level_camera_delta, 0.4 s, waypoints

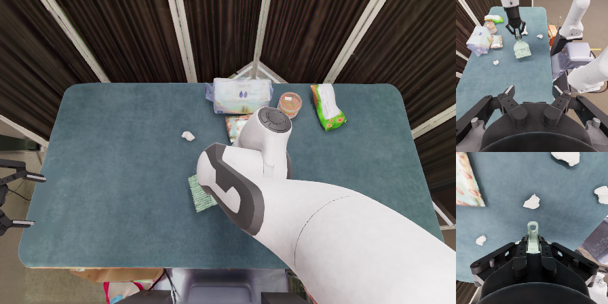R 5 727 206, -26 96 -8, 29 0 -96, 20. L -412 531 97, 56 83 0, 1 0 -100, 85. Camera 850, 0 93 37, 100 0 0

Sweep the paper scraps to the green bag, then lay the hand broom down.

R544465442513483479480 L500500500500500500500
